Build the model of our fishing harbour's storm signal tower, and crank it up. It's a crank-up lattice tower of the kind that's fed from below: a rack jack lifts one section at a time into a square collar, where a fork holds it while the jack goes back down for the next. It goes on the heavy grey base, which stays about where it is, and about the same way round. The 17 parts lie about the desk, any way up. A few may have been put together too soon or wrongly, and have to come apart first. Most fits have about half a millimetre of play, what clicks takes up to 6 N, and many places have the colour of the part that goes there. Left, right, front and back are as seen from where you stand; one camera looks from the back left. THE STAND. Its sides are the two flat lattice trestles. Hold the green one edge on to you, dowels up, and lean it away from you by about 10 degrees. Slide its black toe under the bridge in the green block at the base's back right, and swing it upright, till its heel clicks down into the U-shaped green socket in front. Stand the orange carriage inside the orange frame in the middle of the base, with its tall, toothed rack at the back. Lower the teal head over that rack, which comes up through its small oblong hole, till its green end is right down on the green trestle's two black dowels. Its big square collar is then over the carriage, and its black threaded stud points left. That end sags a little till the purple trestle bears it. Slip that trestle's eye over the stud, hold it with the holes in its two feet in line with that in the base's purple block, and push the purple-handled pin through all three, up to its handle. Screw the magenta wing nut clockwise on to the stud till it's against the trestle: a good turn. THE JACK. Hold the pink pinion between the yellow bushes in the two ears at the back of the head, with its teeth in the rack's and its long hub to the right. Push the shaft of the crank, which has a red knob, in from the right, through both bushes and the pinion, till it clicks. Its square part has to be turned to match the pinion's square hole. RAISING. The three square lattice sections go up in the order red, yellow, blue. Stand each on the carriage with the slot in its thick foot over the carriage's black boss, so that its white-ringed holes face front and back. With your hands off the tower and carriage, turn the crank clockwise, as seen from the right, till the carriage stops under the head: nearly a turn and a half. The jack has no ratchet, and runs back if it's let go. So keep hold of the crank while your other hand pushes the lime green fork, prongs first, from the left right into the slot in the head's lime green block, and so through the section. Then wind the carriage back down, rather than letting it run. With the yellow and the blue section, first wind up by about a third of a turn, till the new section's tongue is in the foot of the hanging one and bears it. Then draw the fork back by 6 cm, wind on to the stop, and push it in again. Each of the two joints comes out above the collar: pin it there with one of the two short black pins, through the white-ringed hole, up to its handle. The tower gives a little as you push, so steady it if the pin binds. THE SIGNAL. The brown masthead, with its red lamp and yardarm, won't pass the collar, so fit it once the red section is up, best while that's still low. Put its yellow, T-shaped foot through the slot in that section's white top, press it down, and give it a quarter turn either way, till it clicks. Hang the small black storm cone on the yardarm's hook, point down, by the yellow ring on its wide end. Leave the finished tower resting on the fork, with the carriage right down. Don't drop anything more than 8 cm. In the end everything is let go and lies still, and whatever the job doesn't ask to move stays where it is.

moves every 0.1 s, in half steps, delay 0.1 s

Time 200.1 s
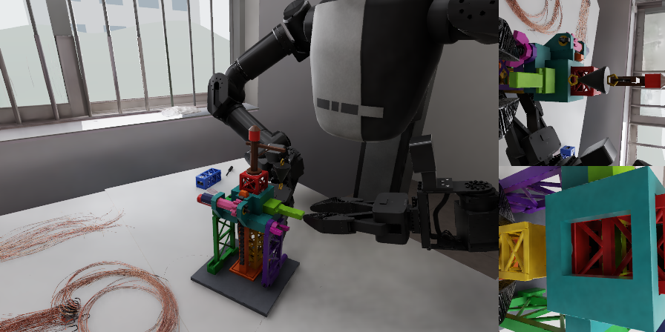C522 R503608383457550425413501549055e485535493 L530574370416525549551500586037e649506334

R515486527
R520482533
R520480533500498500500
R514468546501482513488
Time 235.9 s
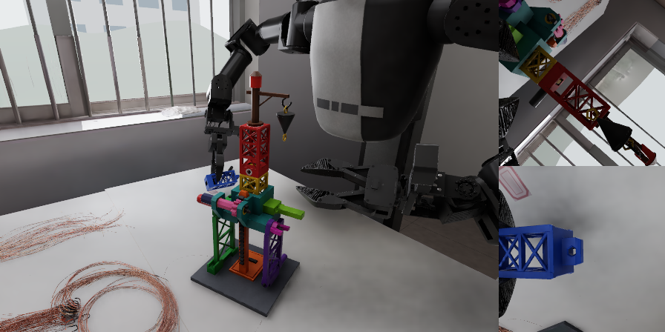C522 R475607469504573432529434431043e508495555 L526561379409503542531437571036e653509338

R545494421459546456490 L518544450430518514500
R549496423461544455490 L511542461440514510500
R550498424461544455490 L505540472450510507500
R548496418459544453490 L500530484467508505500
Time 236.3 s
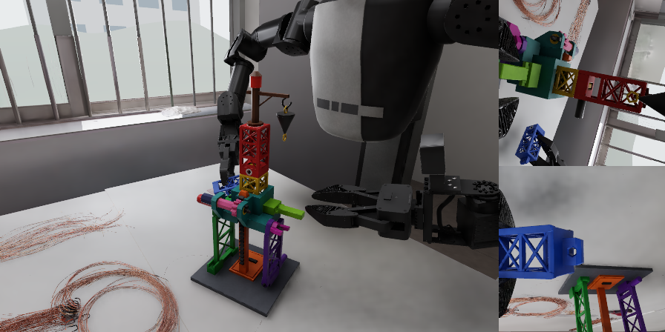C522 R485606452494546411477413456043e507504552 L531570371416519550548486587036e652506336

R543492409458548452490 L495520488477504504500
R537492409459548453490 L493512492489500502500
R543492409461546452490 L495502494
R543492409461546449490 L496500493
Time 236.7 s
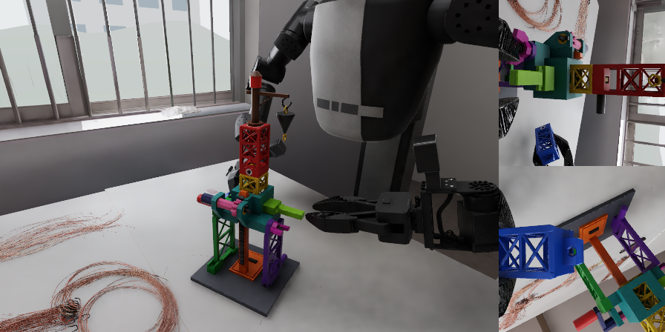C522 R494605435474525407439421496043e527525549 L531574370417524550551499586036e651507336

R543490409462546448490 L498500494
R544492408465546448490 L498500494
R543492407467546447490e620562419 L498500494
R543496407470542447490e614550411 L496500495e505506506
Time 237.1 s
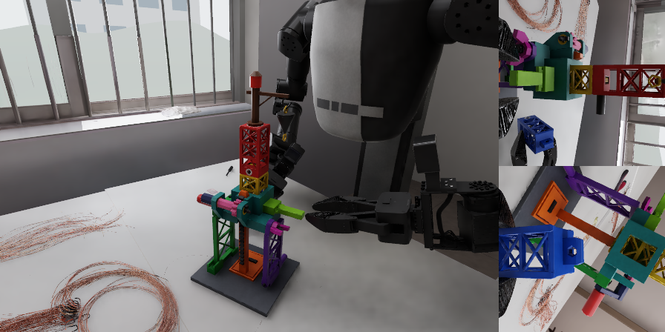C522 R503604417451516414420453537043e548541538 L531574370417524550551499586036e651507336

R541500411474540449490 L497502497e505506506
R532504424480534456490
R526504435484528463490
R514506456490520474490e506520458
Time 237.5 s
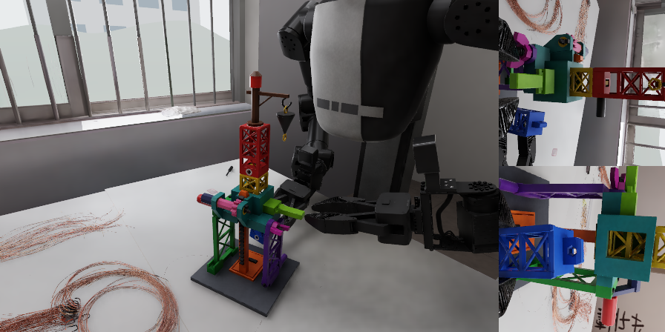C522 R511605400435522427424490564043e567548522 L530574369416524549550499586036e652507337

R512504465494512484490e482518476
R506498479498504494490
R505498490
hold
